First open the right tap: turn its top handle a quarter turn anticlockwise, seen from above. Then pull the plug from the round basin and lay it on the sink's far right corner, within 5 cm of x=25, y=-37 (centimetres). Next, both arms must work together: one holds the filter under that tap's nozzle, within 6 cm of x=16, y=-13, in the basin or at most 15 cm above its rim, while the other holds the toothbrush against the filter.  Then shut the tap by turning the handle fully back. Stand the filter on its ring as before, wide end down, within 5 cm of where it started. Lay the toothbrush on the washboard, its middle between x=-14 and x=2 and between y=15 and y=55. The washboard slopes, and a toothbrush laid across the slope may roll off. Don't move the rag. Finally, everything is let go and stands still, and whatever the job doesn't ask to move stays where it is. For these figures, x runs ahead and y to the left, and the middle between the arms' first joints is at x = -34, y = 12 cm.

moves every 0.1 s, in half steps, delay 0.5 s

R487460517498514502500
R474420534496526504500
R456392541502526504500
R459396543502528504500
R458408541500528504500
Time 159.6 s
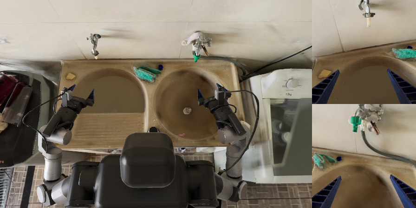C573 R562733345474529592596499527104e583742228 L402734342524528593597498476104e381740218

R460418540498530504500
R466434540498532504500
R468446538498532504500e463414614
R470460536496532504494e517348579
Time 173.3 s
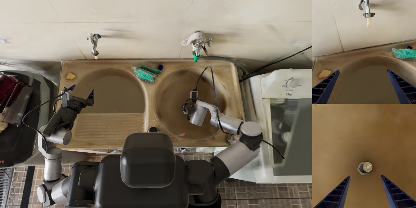C573 R552805336502590543600500495064e593703273 L402734342524528593597498476104e381740218

R498518500498502500500
R500518496
R502516496
R502516496
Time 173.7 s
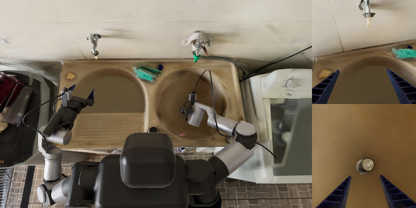C573 R552813334503591541600500492062e591709273 L402734342524528593597498476104e381740218

R500516496498502500500
R500516496
R500512496
R502508496
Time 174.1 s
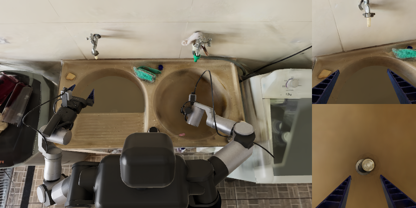C573 R552816334503591540600500492062e589711274 L402734342524528593597498476104e381740218

R500502500
R500502498
hold
R506516506498506500495
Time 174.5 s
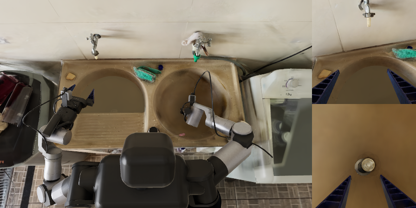C573 R552819334504592539600500491062e589713274 L402734342524528593597498476104e381740218

R511530511498510498495
R508522507500506498500
R506520506500504500500
R506524508
R506524508500504500500
R506514504
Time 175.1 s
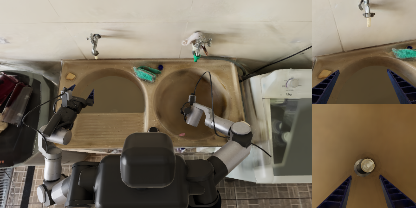C573 R553822335506592539599499487058e587715274 L402734342524528593597498476104e381740218

R502510504
R502512504
R500514504
R502514504
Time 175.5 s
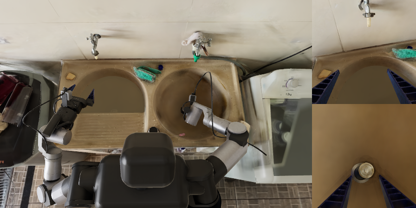C573 R554826337507592539599499485057e585718275 L402734342524528593597498476104e381740218

R502514504
R502514502
R500508500
hold
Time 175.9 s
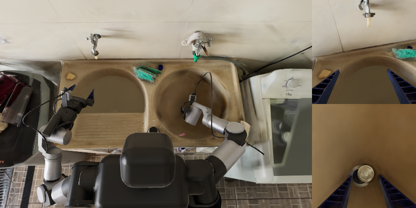C573 R554828338507592539599499485057e584719275 L402734342524528593597498476104e381740218

hold
hold
R500502498500500500465
R500502498500500500465
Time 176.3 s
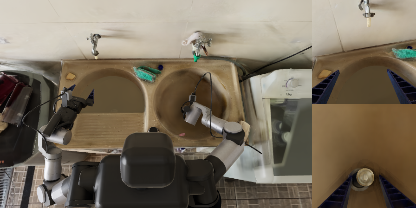C573 R554830339507592539599499485057e582721276 L402734342524528593597498476104e381740218

R500500500500500500479
R500500500500500500489
R500500500500500500489
R500500500500500500489
